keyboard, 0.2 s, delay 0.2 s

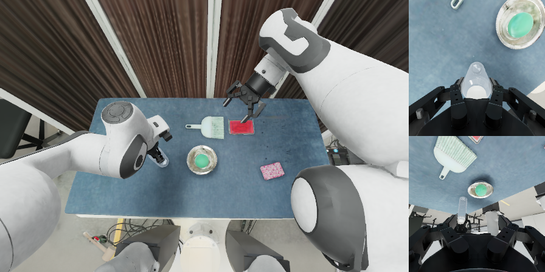R 106 557 324, -58 65 -49, 64 0 -77, 85. L -197 662 200, 0 100 0, 64 0 -77, 50. Camera 800, 0 92 38, 100 1 0

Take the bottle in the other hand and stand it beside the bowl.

L> a1 r1 s1 z35
